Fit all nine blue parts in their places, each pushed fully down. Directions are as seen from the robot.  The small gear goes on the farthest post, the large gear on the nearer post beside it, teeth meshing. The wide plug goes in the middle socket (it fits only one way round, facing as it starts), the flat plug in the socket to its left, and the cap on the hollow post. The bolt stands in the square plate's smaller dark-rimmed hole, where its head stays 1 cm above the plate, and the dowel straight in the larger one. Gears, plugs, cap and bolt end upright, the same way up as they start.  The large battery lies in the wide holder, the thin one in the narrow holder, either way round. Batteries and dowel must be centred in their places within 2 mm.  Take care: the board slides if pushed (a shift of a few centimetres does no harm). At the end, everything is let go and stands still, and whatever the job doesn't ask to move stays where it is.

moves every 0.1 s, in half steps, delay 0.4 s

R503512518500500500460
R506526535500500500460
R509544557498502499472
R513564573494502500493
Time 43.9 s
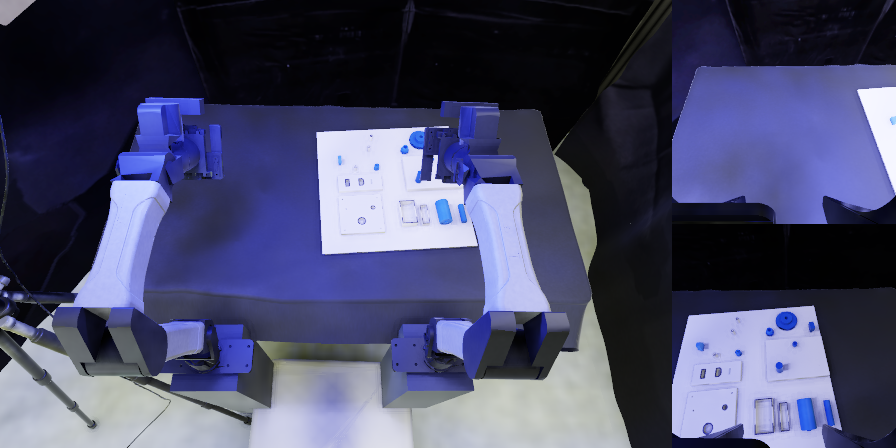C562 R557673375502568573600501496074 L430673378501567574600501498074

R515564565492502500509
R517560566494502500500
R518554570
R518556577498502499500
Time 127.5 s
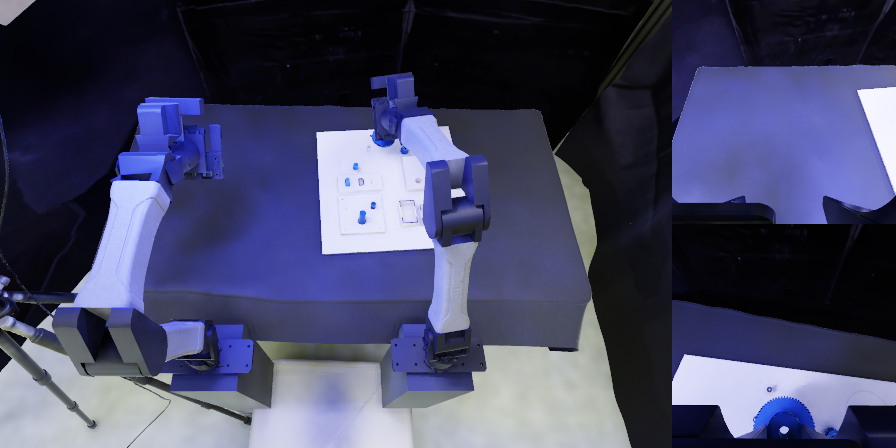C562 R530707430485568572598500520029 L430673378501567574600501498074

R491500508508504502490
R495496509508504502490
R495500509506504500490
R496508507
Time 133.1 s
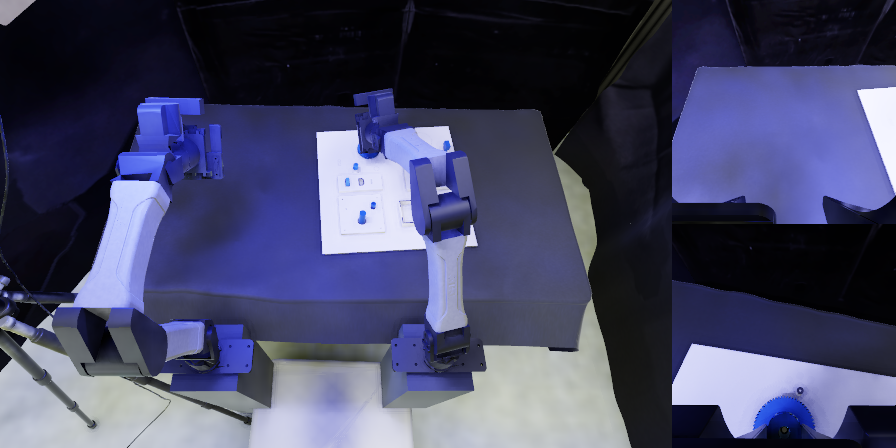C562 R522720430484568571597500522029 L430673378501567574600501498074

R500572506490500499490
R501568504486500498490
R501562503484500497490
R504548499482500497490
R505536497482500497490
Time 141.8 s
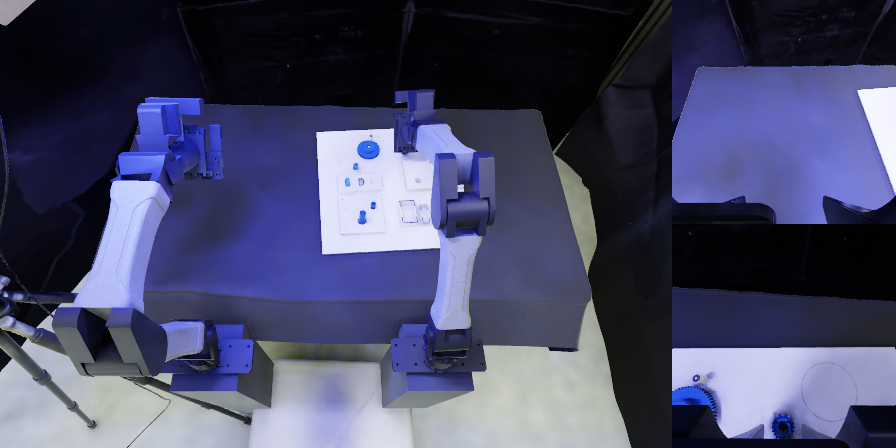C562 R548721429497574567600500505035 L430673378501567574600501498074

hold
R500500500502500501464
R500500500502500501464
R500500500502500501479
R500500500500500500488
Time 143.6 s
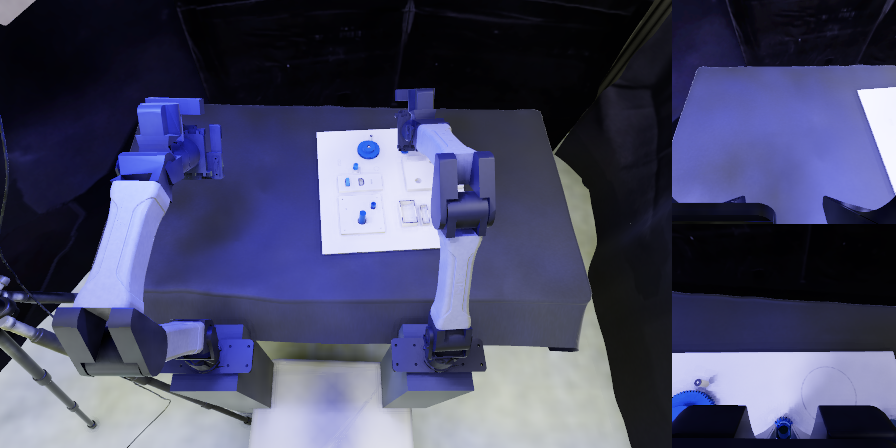C562 R548720430497573568600500505012 L430673378501567574600501498074

R421498517508480500490
R419514523508482500490
R428524528508484500490
R444530525506488500490
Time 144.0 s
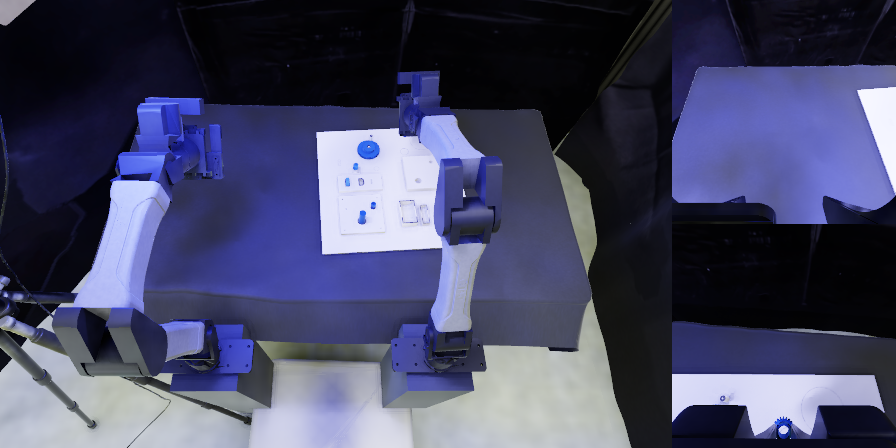C562 R545706432494566575600501507012 L430673378501567574600501498074

R451524524504490499490
R455510524506492500490
R454502526508492500490
R457496524508494500490
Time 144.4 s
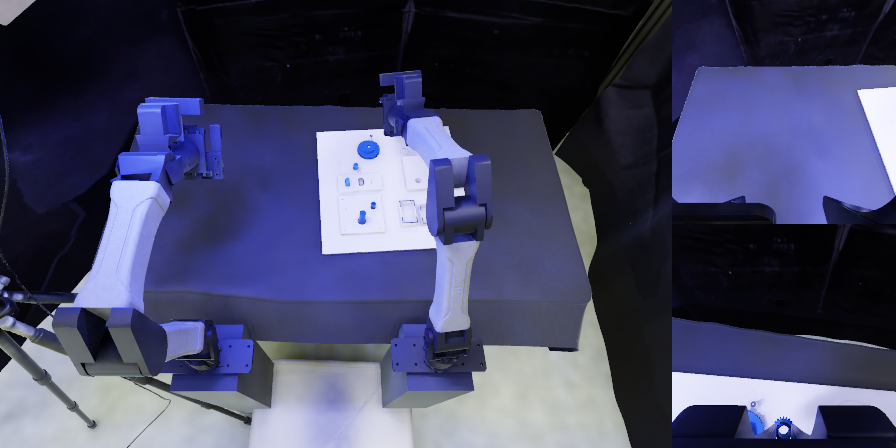C562 R535708434488564576599501515012 L430673378501567574600501498074

R461494525508496500490
R468498522506496500490
R473504521506498500490
R478510518
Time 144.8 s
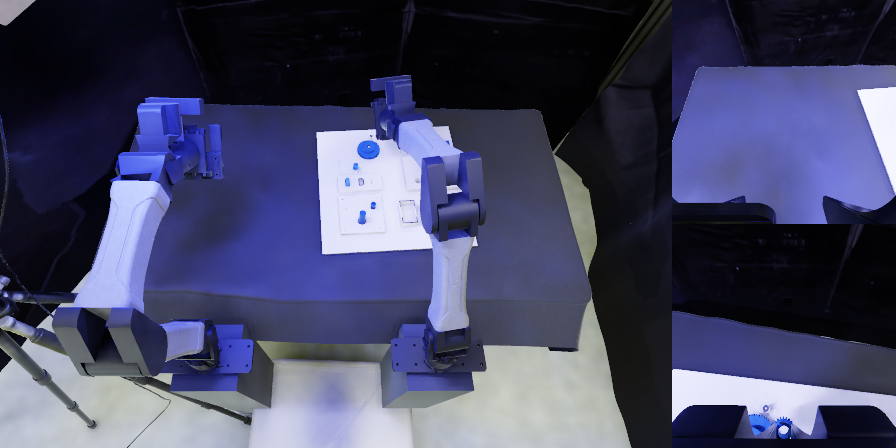C562 R530711435486564576598501518012 L430673378501567574600501498074

R478512516
R481508515
R482504511
R484502512
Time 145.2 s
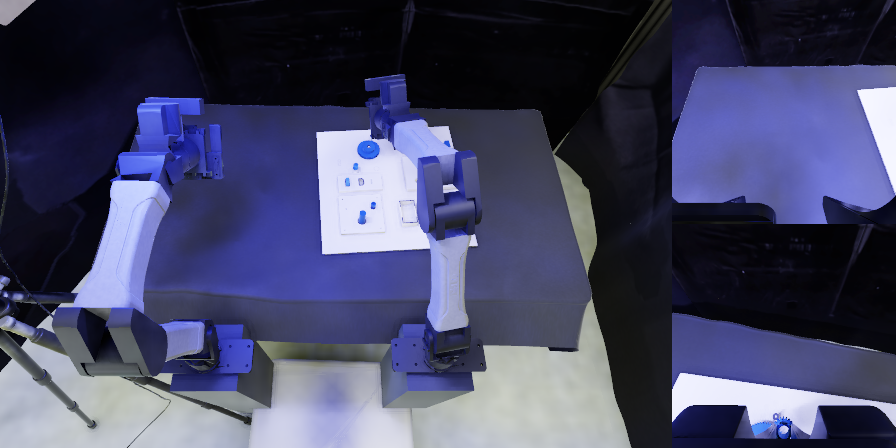C562 R528712437484562576598501520012 L430673378501567574600501498074

R484502510
R484502510
R484502510
R487502508
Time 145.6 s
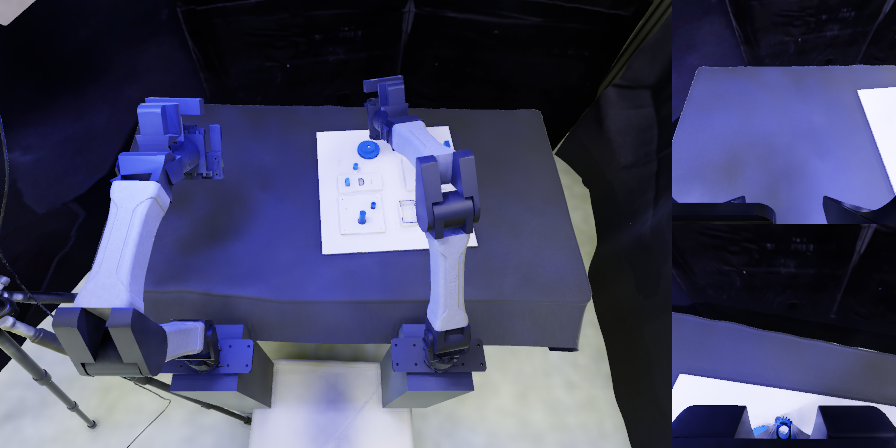C562 R527713437484562577598501520012 L430673378501567574600501498074

R492498506
R501494504
R505494506
R505496504
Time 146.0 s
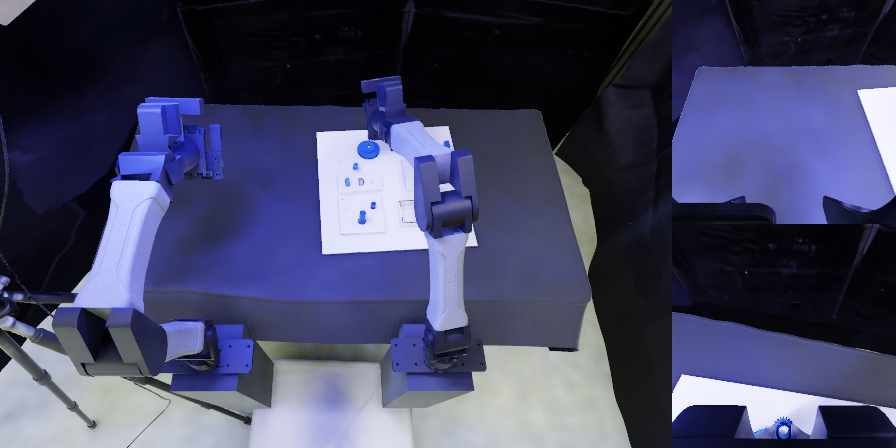C562 R525714438483562577598501521012 L430673378501567574600501498074

R506498502
R504502499
R504502499
R503502499
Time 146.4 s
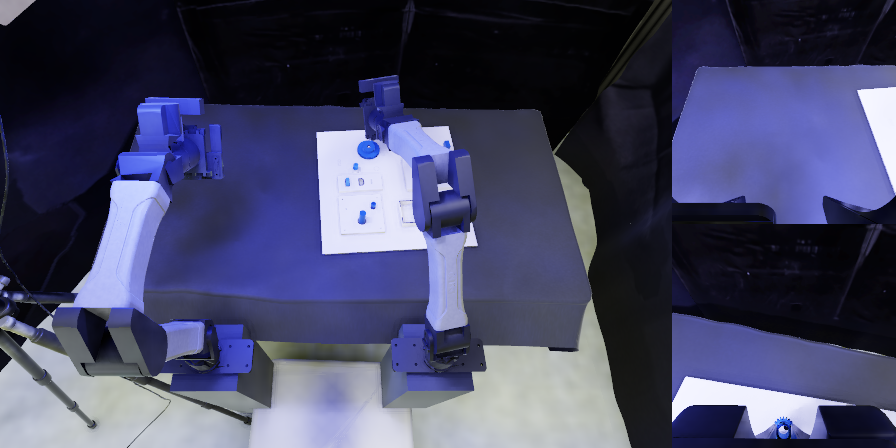C562 R524713438483561577598501521012 L430673378501567574600501498074

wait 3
R504502499
R504502499
R504502499499502497490
R504502499
R504502499
R504502499
hold
hold
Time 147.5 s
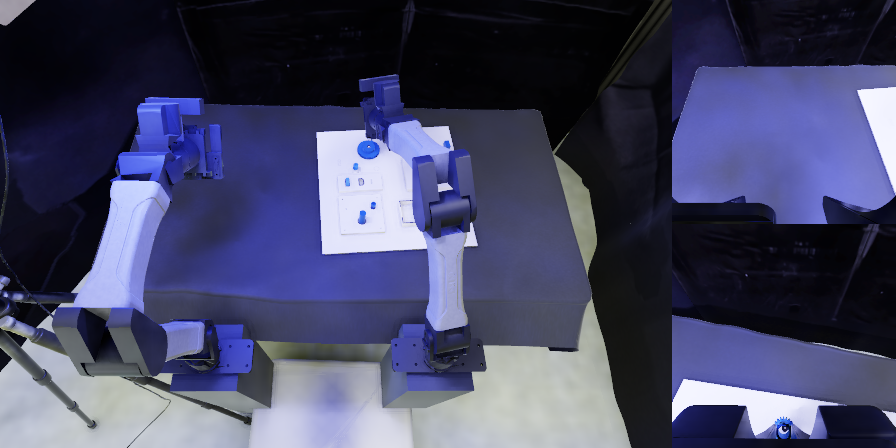C562 R525713439484561578598500520012 L430673378501567574600501498074

R501510498
R501516498496500499490
R501516496
R501518496
R501518496496500499490
R501514496
R501520496
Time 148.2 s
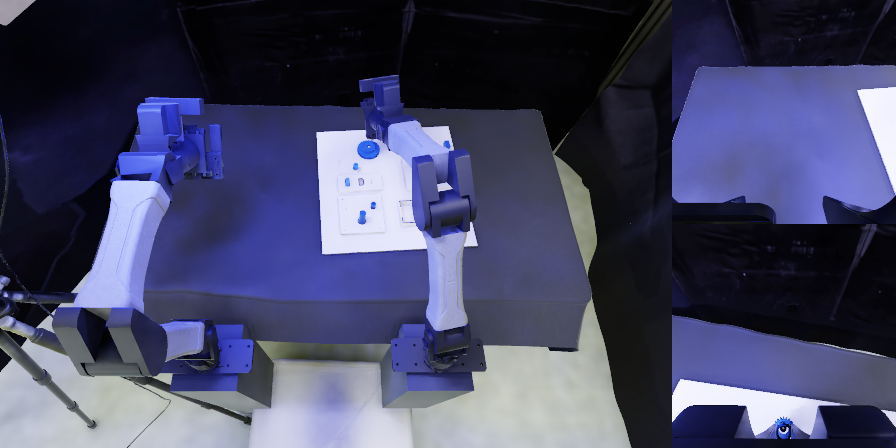C562 R525714439485561577598500520012 L430673378501567574600501498074

R501520496496500499490
R501514496
R501512496
R501512496
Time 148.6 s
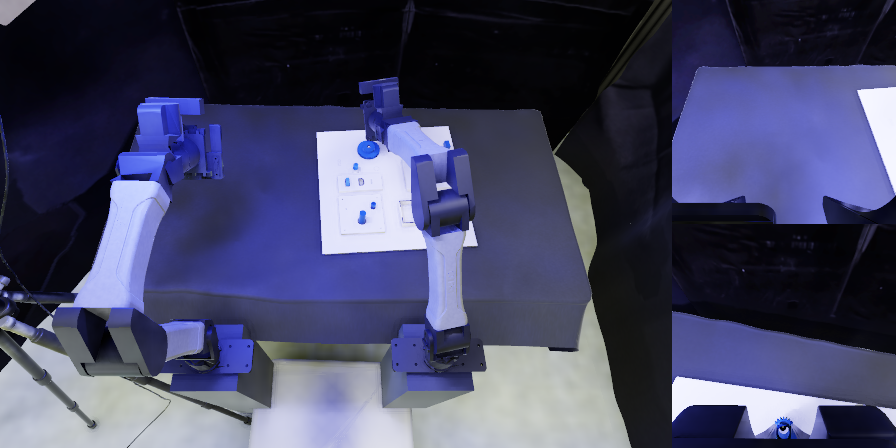C562 R525716439485562577598500519012 L430673378501567574600501498074

R501512496
R501510496
R501510496
R502510494
R501510496
R502510494
R502510494
R502508494
R502506494
R500506494
R502504494
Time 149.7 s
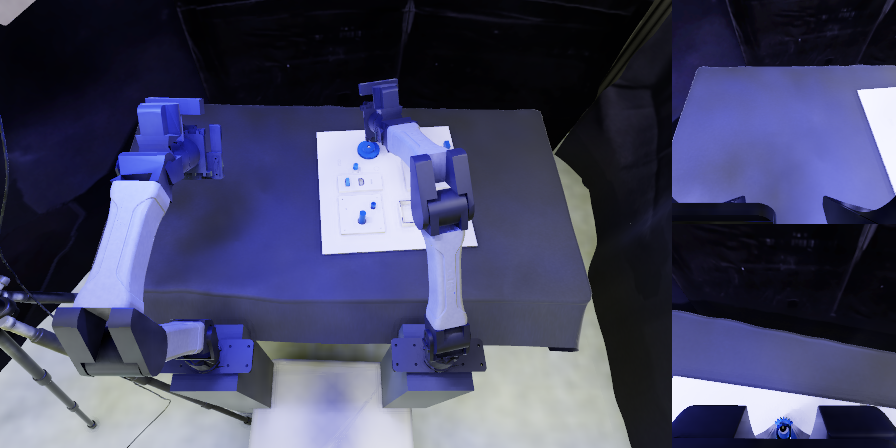C562 R525717439485563577598500519012 L430673378501567574600501498074

R502506494
R502506494
R500506494
R502504494
R502504494
R502504494
R500504494
R501504496
R501504496
R502504494
R501504496
R501512498
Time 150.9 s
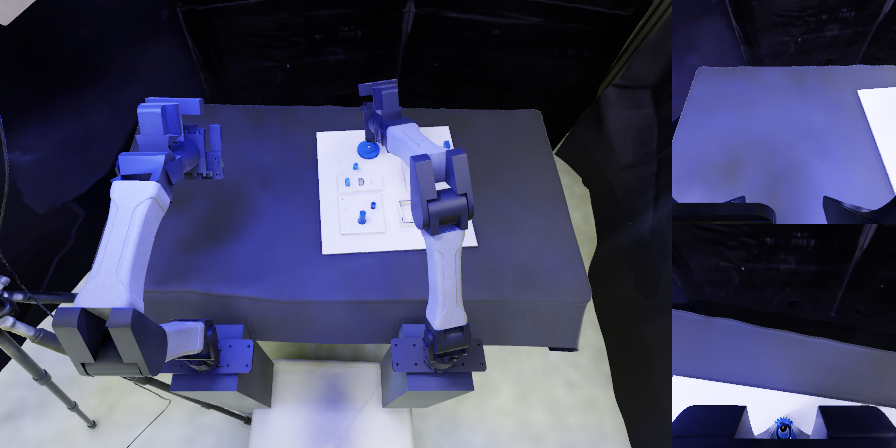C562 R525717439485563577598500519012 L430673378501567574600501498074

R500520500
R499526502
R499530504
R498530508
R496528511496498501490
R497522510492498500490
R498518508488498498490
R495516503484498497490
R496518499482498497490
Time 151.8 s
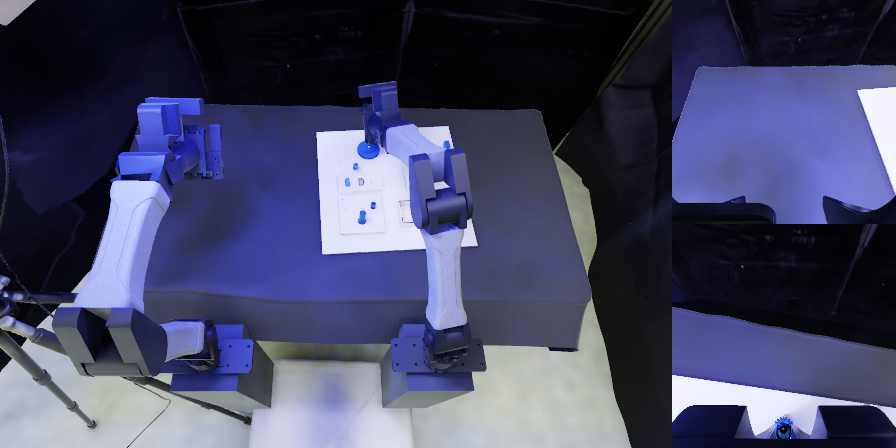C562 R525720439485563576598500519012 L430673378501567574600501498074

R498518499486498498490
R499518497490498499490
R499516497494498500490
R497516497494498500490
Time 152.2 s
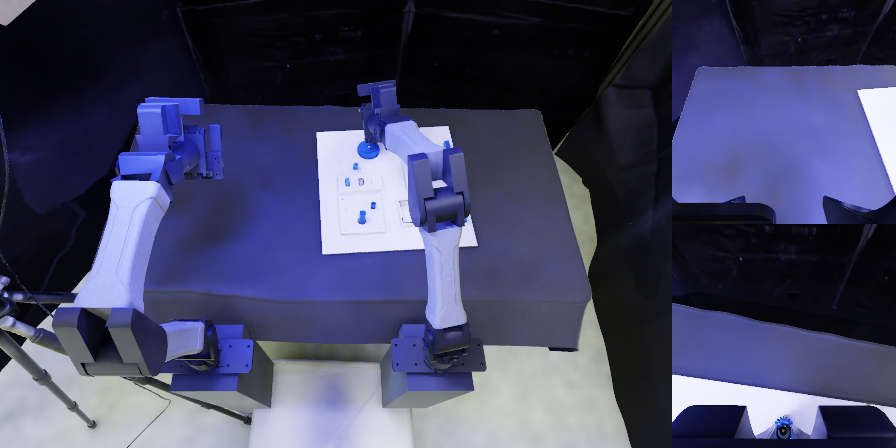C562 R525720440486567573598500519012 L430673378501567574600501498074

R497516497494498500490
R497516497494498500490
R497516497
R497516497
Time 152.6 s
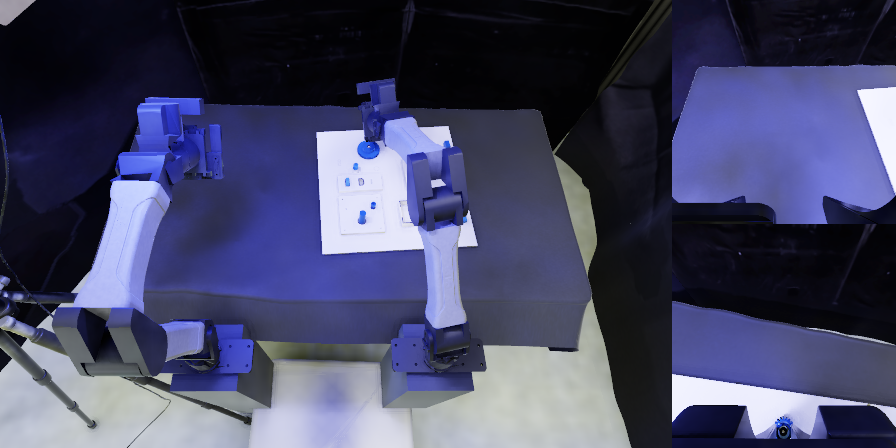C562 R525720440486568572598500519012 L430673378501567574600501498074

R497516497
R499516497
R499514497
R499500497498500499515
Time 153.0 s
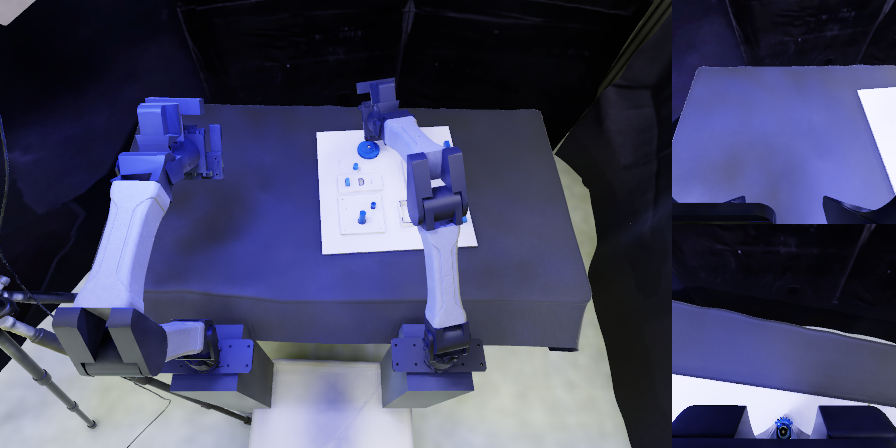C562 R525720440486569571598500519012 L430673378501567574600501498074

R500486500500500500515
R500446500504500501514
R501398509511500504500
R524362510518500503505
R549330511526500504506
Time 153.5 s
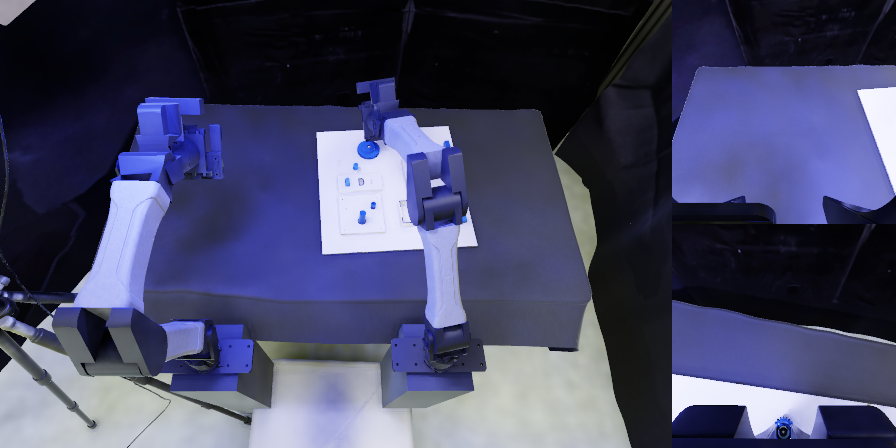C562 R525721439487570570598500519021 L430673378501567574600501498074

R545336518530500505500
R535346523532500506500
R540368525532500506500
R553388519526498504500
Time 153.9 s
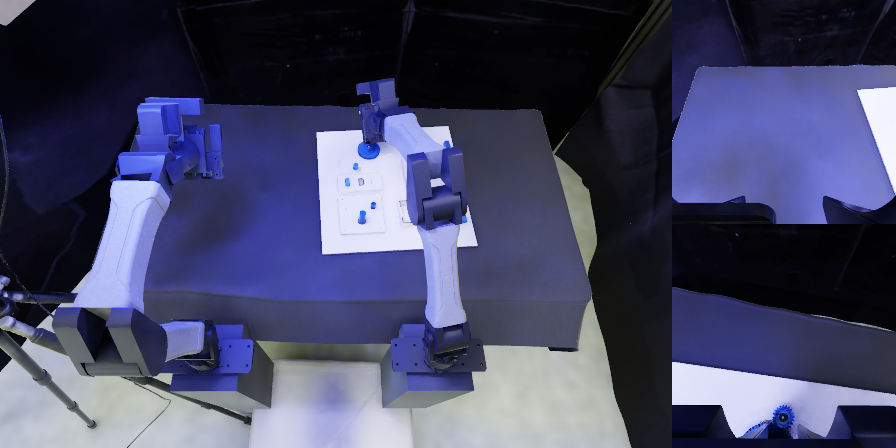C562 R526721436488575565598499519030 L430673378501567574600501498074

R558392516525498506500
R577390514526502504500
R582390511526502504500
R568394511525500501500
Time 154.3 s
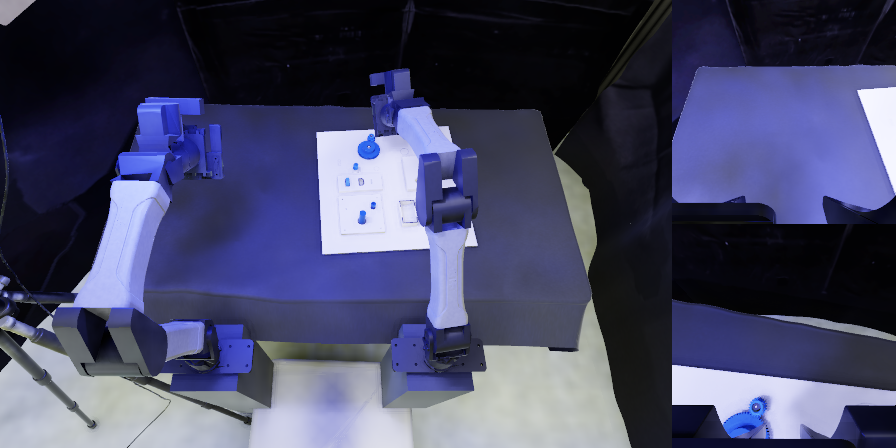C562 R534713436490574567599498517032 L430673378501567574600501498074

R568398511525498501500
R570400509523498501500
R564398509525498501500
R572394510525498499500
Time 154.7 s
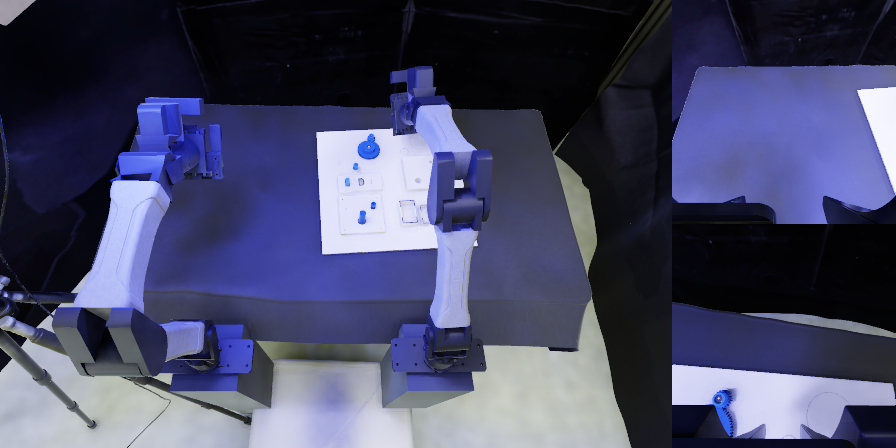C562 R547711435493575566599498513032 L430673378501567574600501498074

R577390514528498498500
R569388515530498499500
R571394516530498499500
R572400516532496497500
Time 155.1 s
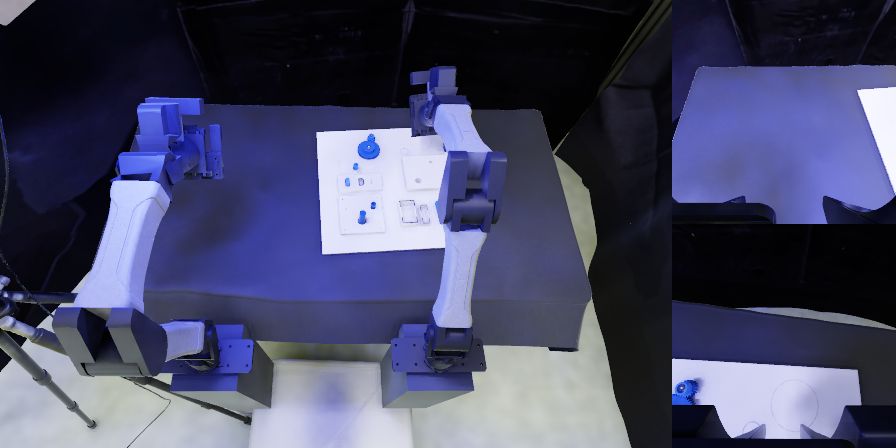C562 R558712433494577564599498511032 L430673378501567574600501498074

R548400521532494497500
R529416520532494497500
R511434518532494497500
R502448521528494498500
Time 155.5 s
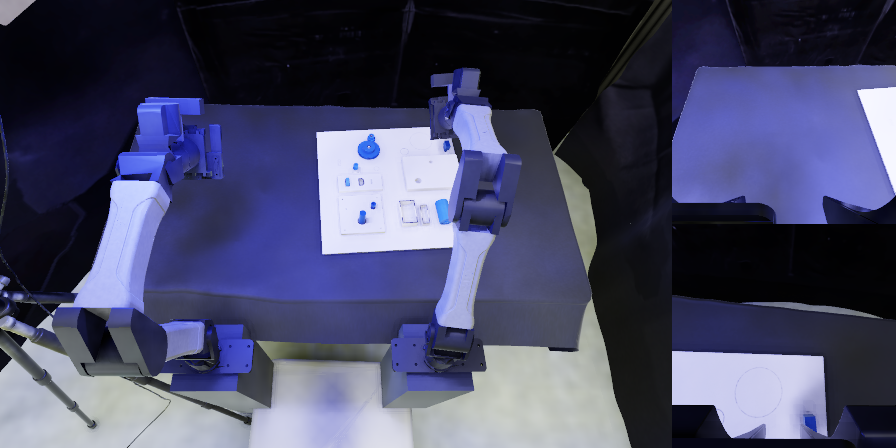C562 R570712431496578562600499508032 L430673378501567574600501498074

R500446534530494497500
R502436547532496497500
R504434547532496497500
R503442545530496497500
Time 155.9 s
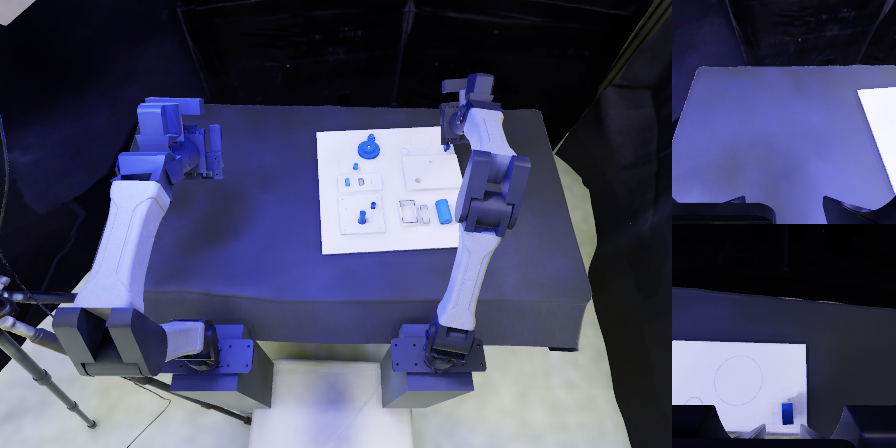C562 R576716427495580560600500508032 L430673378501567574600501498074

R503448543530496499500
R503454543528496498500
R502460540525496499500
R504464541525496499500
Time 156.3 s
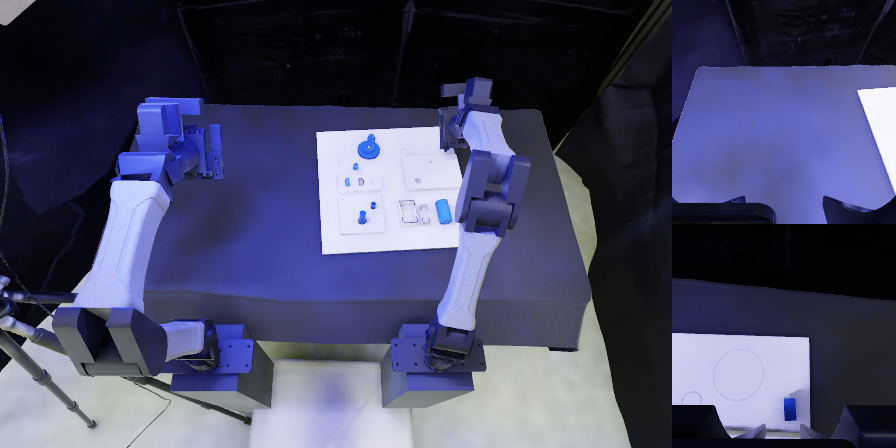C562 R575717427495580559600500509032 L430673378501567574600501498074

R504470541523496499500
R504468541523496499500
R504464541524496497500
R504456541526496498500
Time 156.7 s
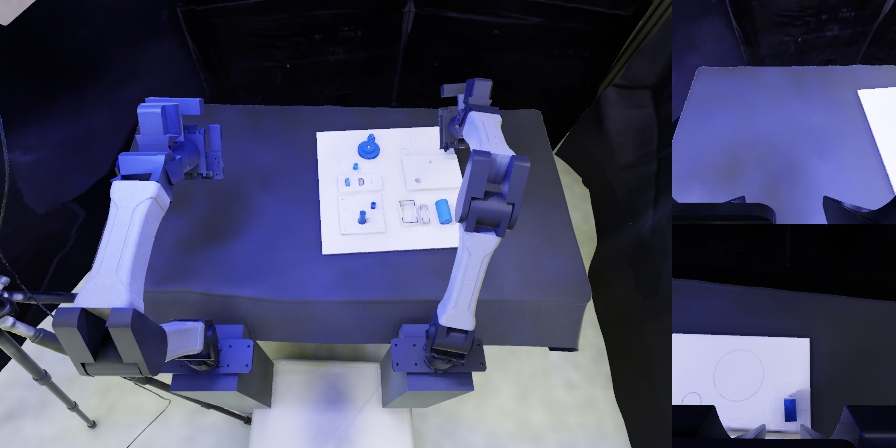C562 R575717427495580560600500509032 L430673378501567574600501498074

R503452543528496498500
R503452543528498498500
R503452543528498498500
R505452539526498498500
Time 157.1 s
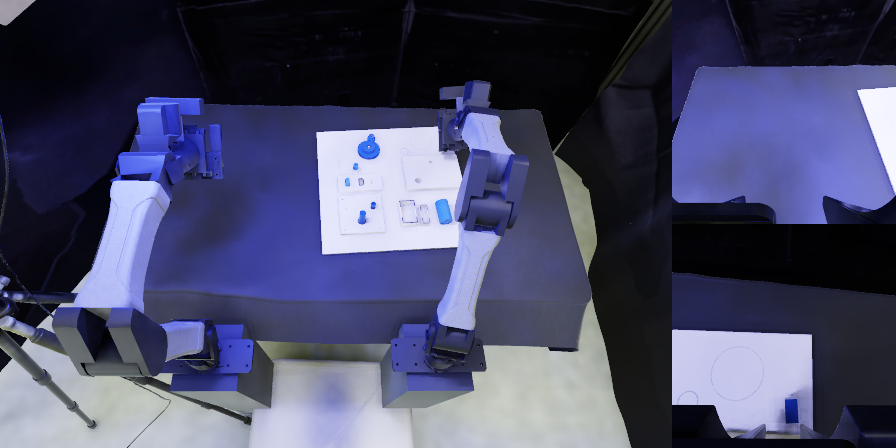C562 R575720427494581558600500509032 L430673378501567574600501498074

R504454535523498499500
R506456529520498498500
R506460521515500498500
R506464514511500497500
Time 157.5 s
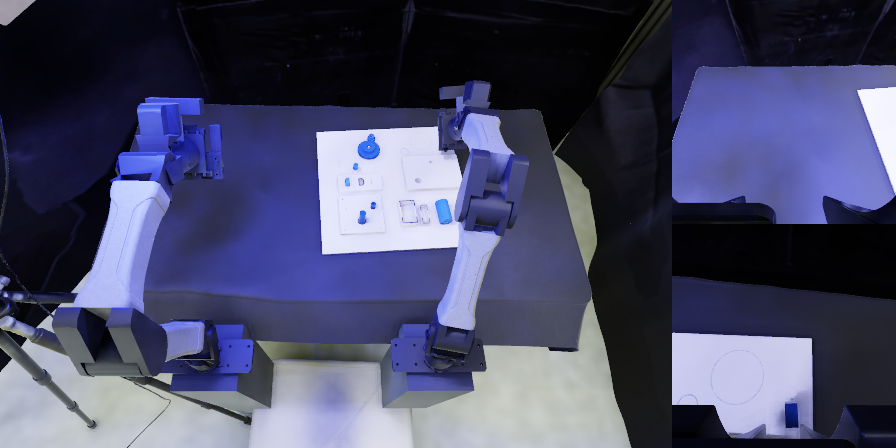C562 R575720428494579560600500510032 L430673378501567574600501498074

R506470508507500498500
R505480504
R504492501
hold
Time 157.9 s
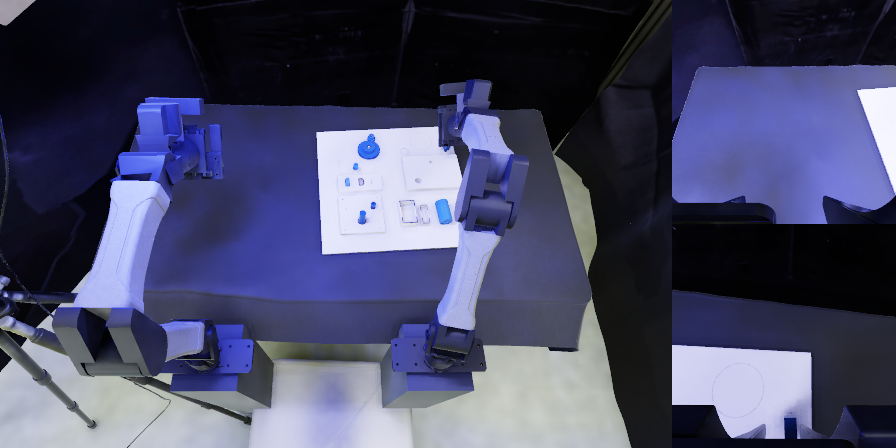C562 R575717431493575565599500511032 L430673378501567574600501498074

hold
hold
hold
R503510499496498501500
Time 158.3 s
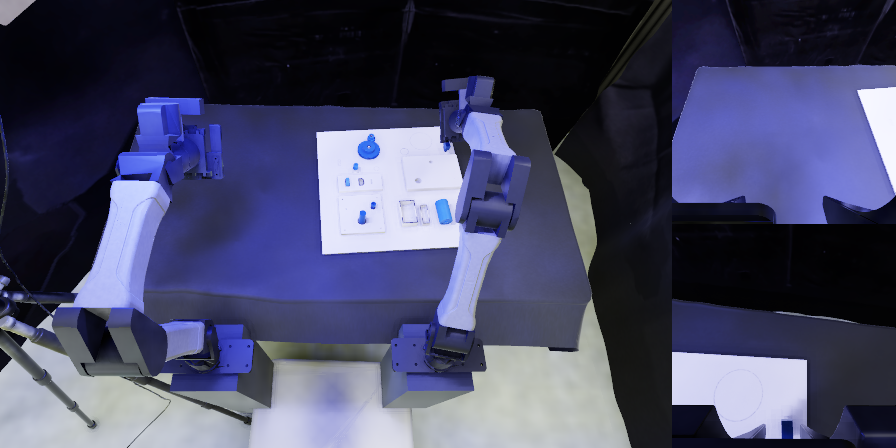C562 R576714432494574567599499511032 L430673378501567574600501498074

R505520497491496501500
R506524495491496501500
R504542489487496502500
R499560483484496503500
R495568482482496505500
R495572482482498505500
